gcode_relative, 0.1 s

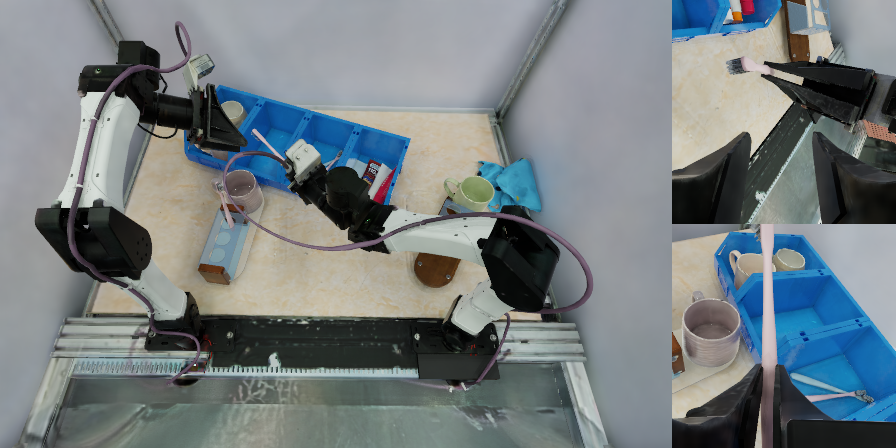R 304 70 249, 74 67 -7, 66 -70 27, 10. L 308 174 331, 23 -86 -45, -40 -51 76, 45. Camera -184 -14 874, 49 -1 -87, 1 -100 2

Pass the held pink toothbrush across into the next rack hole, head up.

T1 G91 G1 X0.5 Y-0.5 Z-0.1 A0.0 B0.0 C0.0 S0.0
T2 G91 G1 X0.0 Y-0.6 Z1.4 A-0.3 B-0.1 C-0.2 S45.0
